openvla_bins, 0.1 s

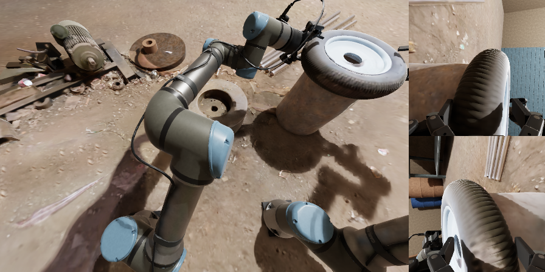R 719 -286 568, -71 -25 66, 39 64 67, 88. L 435 -356 605, 91 -3 42, 35 -49 -80, 88. Camera 772, -1 -44 -90

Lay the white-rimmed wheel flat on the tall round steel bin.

128 128 128 128 128 128 255 128 128 128 128 128 128 255
